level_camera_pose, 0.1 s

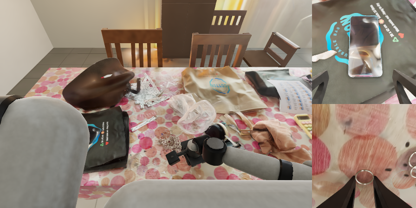R 146 646 289, 0 100 0, -33 0 95, 24. L -363 546 293, 22 69 68, 95 -1 -31, 88. Base. Camera 658, 0 71 70, 100 0 0
R536661322500600500467500595024 L409637323522569568595499469088 B500500500

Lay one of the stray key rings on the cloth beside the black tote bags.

R536661322500600500467500595019 L409637323522570568595499469090
